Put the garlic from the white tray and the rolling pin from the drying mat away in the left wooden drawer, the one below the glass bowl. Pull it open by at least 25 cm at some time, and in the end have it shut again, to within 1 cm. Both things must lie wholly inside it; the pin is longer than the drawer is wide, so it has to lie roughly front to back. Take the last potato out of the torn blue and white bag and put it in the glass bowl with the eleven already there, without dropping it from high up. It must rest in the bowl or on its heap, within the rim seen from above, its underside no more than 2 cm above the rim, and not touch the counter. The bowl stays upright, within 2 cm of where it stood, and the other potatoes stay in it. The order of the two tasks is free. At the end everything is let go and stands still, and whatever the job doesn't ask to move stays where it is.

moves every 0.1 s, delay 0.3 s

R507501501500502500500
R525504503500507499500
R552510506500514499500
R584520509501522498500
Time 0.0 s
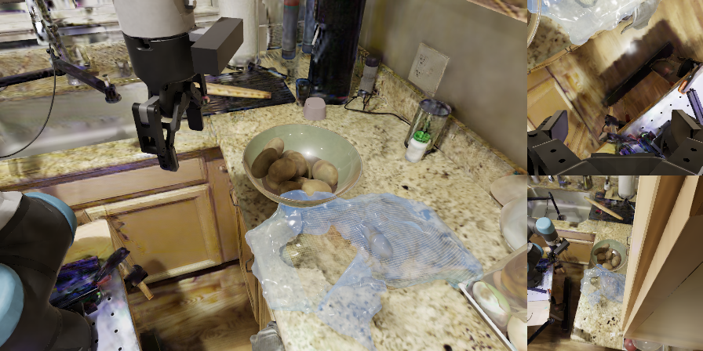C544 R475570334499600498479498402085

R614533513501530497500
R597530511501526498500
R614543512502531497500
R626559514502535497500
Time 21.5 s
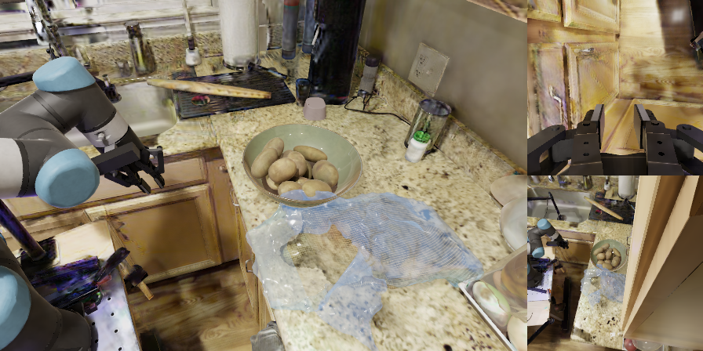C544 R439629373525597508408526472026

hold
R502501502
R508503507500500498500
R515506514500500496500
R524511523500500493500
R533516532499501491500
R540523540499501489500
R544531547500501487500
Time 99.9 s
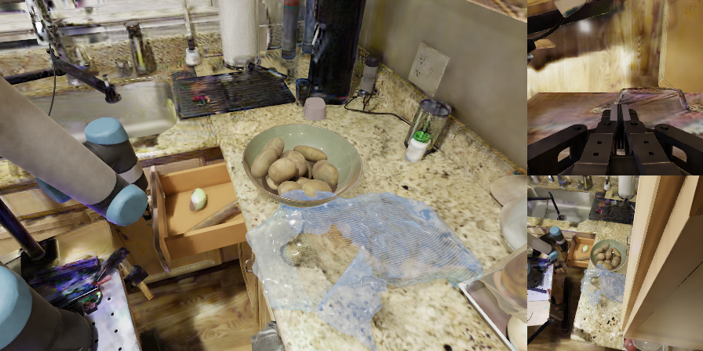C544 R421672384504600501471500596001

R525502514503500491499
R525502515503500491499
R525502515503500490499
R522501513502500491499
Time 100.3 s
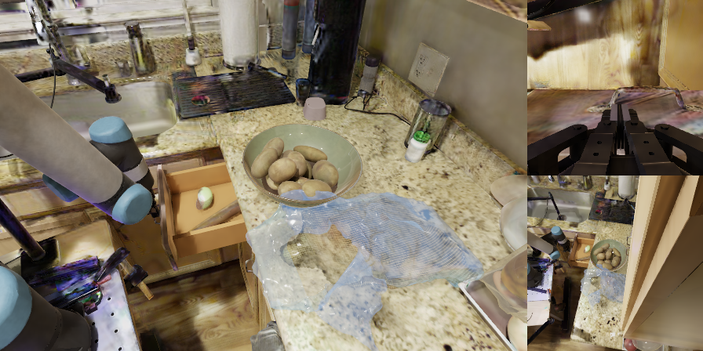C544 R426672387509600502471501596001

R522501513502500491499
R522501513503500491499
R523502514503500491499
R523502514503500491499
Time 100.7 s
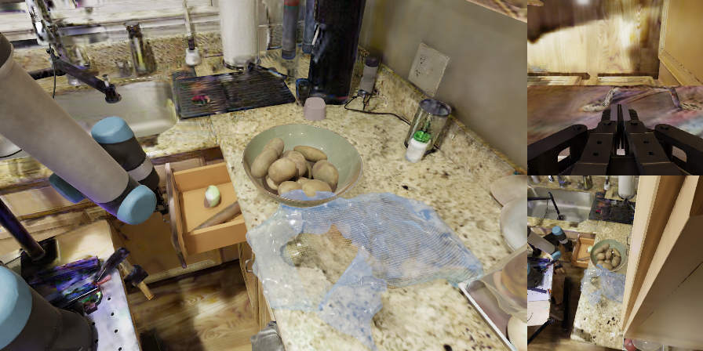C544 R432673390517598504471501596001

R524502515503500490499
R524502514503500490499
R521501513502500491499
R522501513503500491499
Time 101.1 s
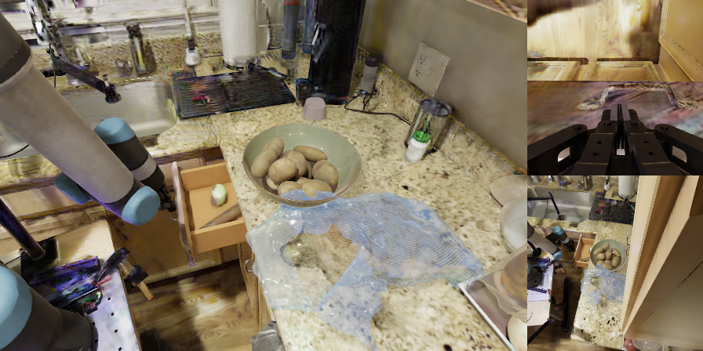C544 R436673393523597506471501596001

R522501512503500491499
R523501513503500490499
R524502513503500490499
R524502513503500490499
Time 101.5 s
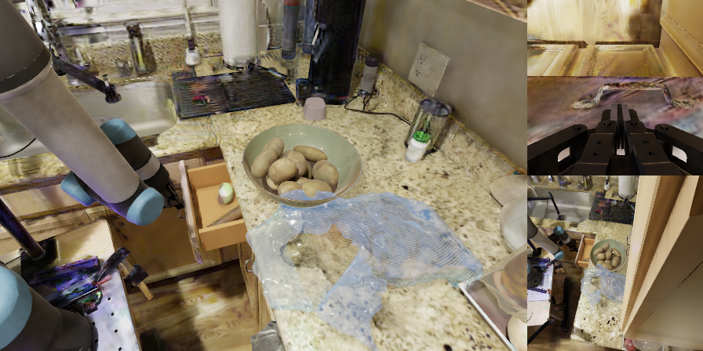C544 R441673395530595508471501596001

R525502513503500489499
R520501511502500491499
R521501510502500491499
R521501510502500491499
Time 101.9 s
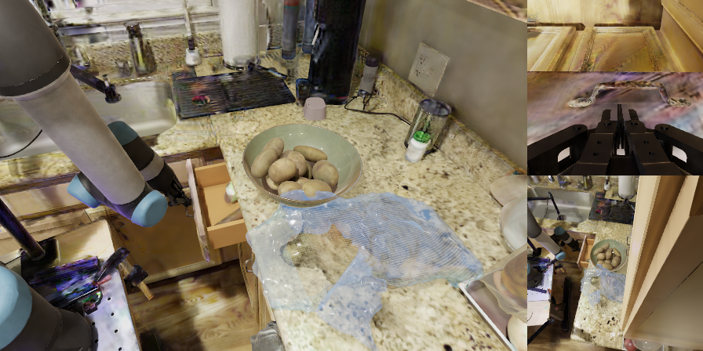C544 R447674398538592510471501596001

R523501511503500490499
R524502511503500489499
R525502511503500488499
R522502510503500489499
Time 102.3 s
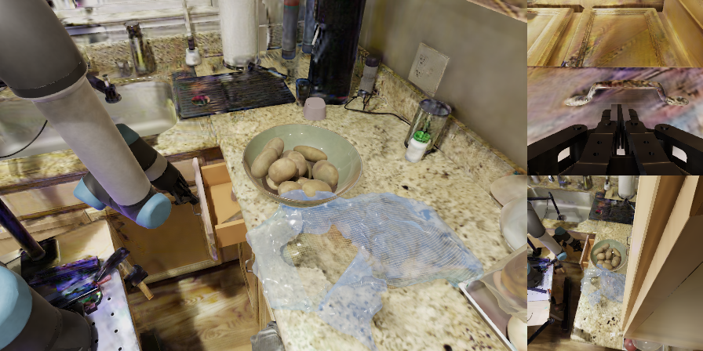C544 R452674401545588512471502596001

R522501510503500489499
R522501510503500490499
R523501511503500490499
R524502511503500489499
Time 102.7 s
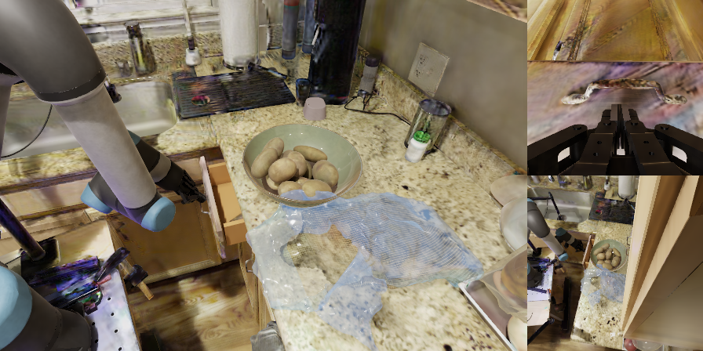C544 R457674403553584514471502596001

R525502511503500489499
R525502510503500489499
R525502510503500491499
R525502510502500492499
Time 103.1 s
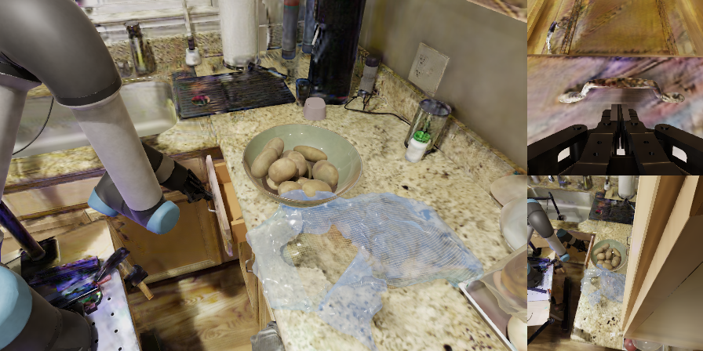C544 R462675405560579516471502596001

R525502510502500493499
R525502510502500494499
R526502510502500494499
R526502510501500495499
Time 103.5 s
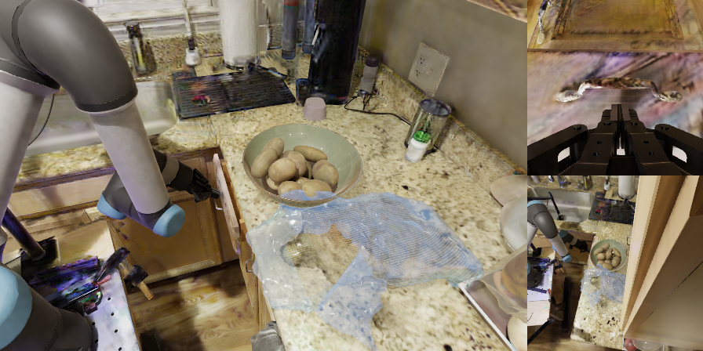C544 R467675408566573518471502596001

R523502508501500495499
R520502507501501496499
R517502506501501497499
R514501505
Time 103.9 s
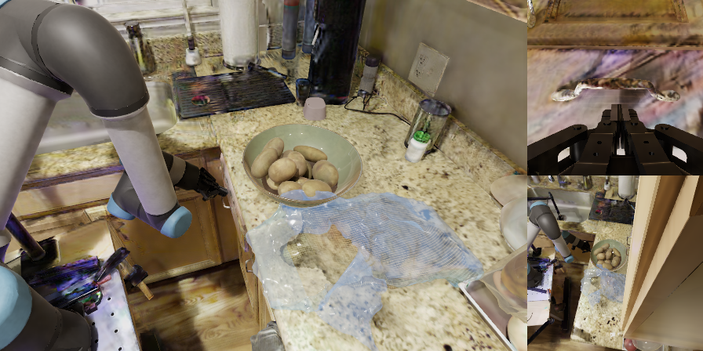C544 R473675410569570519471502596001

R513501505
R510501503
R507501502
R502499501
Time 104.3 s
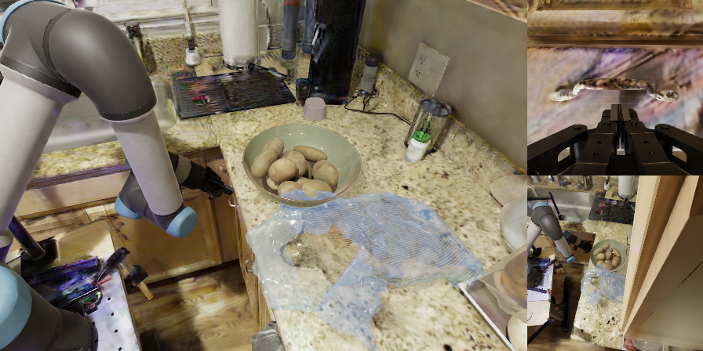C544 R477675412571568519472502596001

R497496499
R492492498500500500540
R488489497500500499540
R484487496500500499540
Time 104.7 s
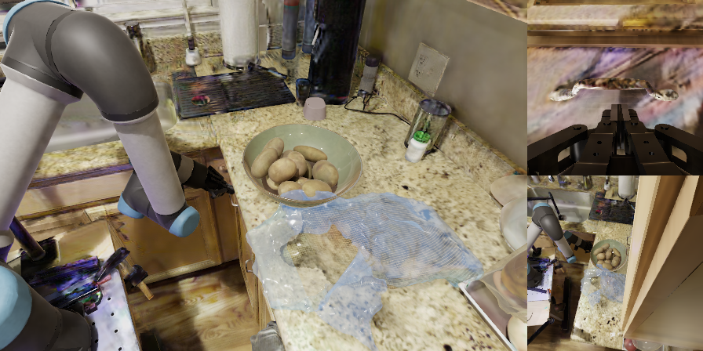C544 R478675412571567519472502596001

R483485495500500499540
R486488496500500500540
R486488496500500500540
R485488496500500500540
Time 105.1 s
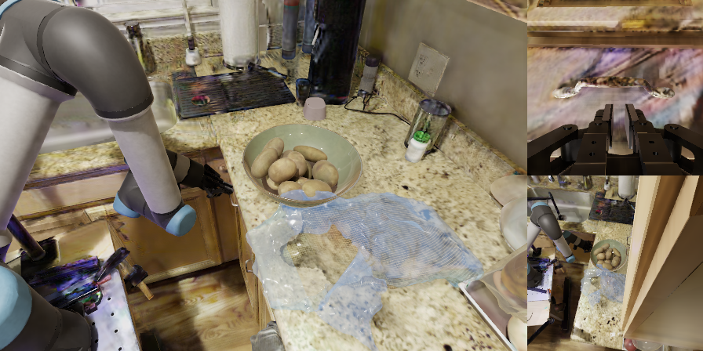C544 R476673412571567519472502596019

R484487496500500500540
R482486495500500500536
R481485495500500500523
R482486495500500500508
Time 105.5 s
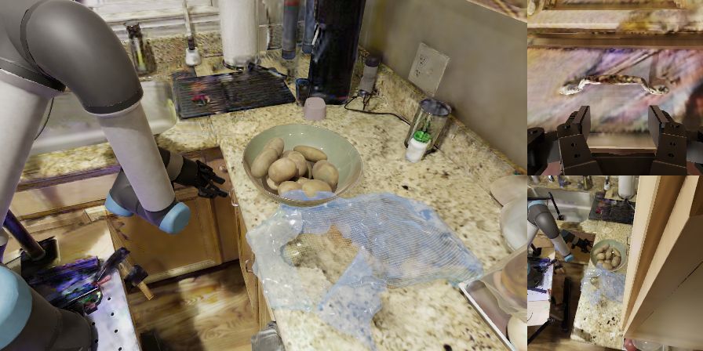C544 R472670411571567519472502596055

R486489496
R491492498
R495495499
R498497499
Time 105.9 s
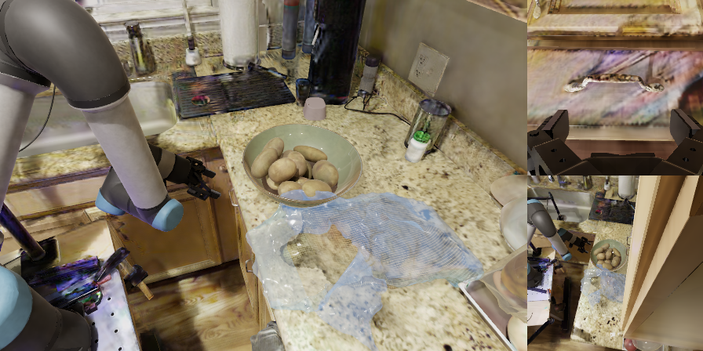C544 R468667409571567519472502596084

hold
hold
hold
hold
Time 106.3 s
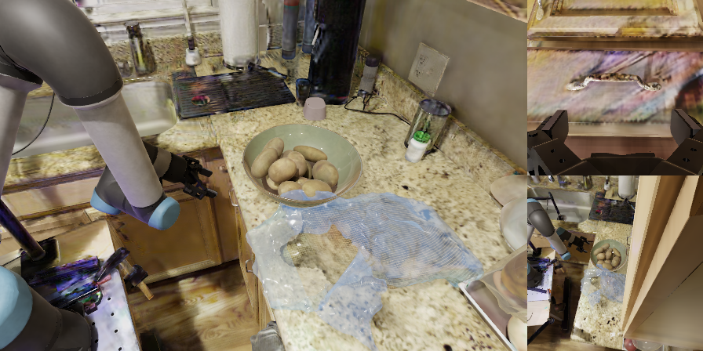C544 R466666409571567519472503596084

hold
hold
hold
hold
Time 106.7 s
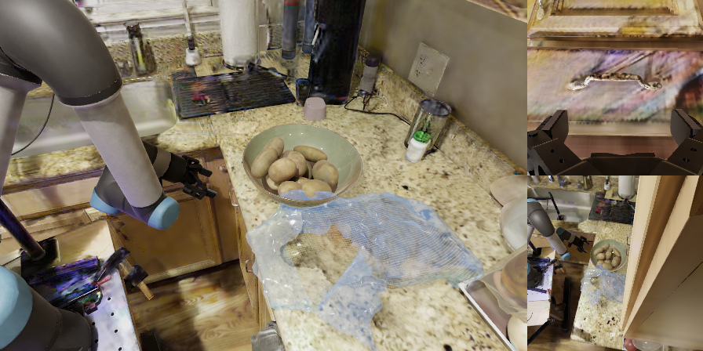C544 R466666409571567519472502596084

hold
hold
hold
hold
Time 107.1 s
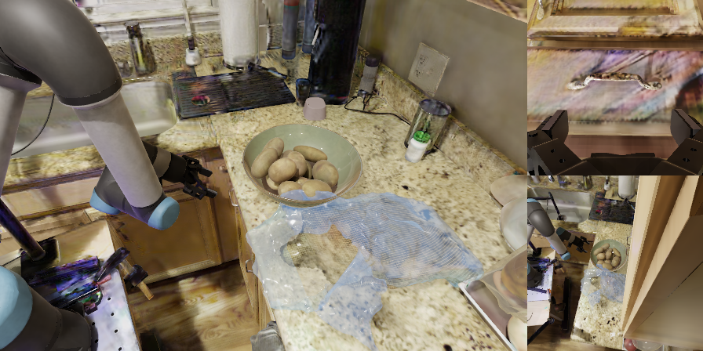C544 R466666409571567519472502596084

hold
hold
hold
hold
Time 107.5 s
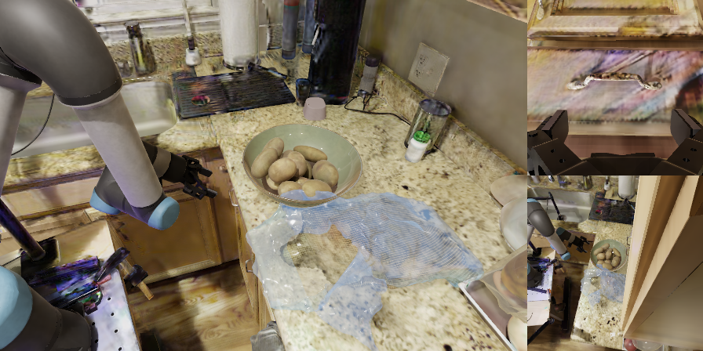C544 R466665409571567519472502596084

done
